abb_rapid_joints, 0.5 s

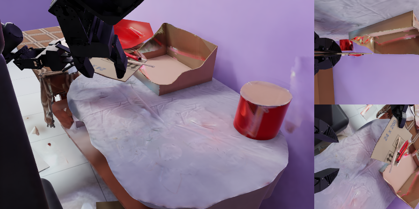R joints -61 -65 98 -147 -90 40 -46, 235 -87 201, 33 38 -86, 77 -64 1, 60. L joints 18 44 -20 -74 103 21 -57, 321 256 108, 75 -66 6, -7 0 100, 3. Camera -3 -659 484, 48 71 -52, 83 -56 0
T_ROB_R: MoveAbsJ [-61.4,-65.2,97.6,-146.9,-90.1,39.5,-46.4], vmax, fine, tool0;
T_ROB_R: g_MoveTo 60.4;
T_ROB_L: MoveAbsJ [17.6,43.8,-20.3,-74.3,102.6,21.3,-57.1], vmax, fine, tool0;
T_ROB_L: g_MoveTo 2.6;

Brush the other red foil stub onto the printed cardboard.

T_ROB_R: g_MoveTo 60.3;
T_ROB_L: MoveAbsJ [8.1,42.7,-16.0,-69.6,106.8,25.4,-45.2], vmax, fine, tool0;
T_ROB_L: g_MoveTo 0.0;
